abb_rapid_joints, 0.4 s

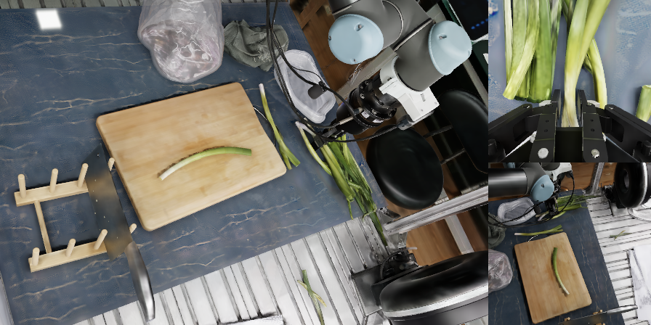R joints 17 -64 87 -112 -89 7, 584 286 13, 0 0 -100, 20 -98 0, 24. Camera 788 -391 762, -23 51 -83, 39 83 40
MoveAbsJ [16.7,-64.2,87.4,-112.2,-89.0,6.6], vmax, fine, tool0;
g_MoveTo 23.9;

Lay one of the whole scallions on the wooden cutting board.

MoveAbsJ [16.9,-64.7,86.1,-110.2,-89.3,6.7], vmax, fine, tool0;
g_MoveTo 0.0;
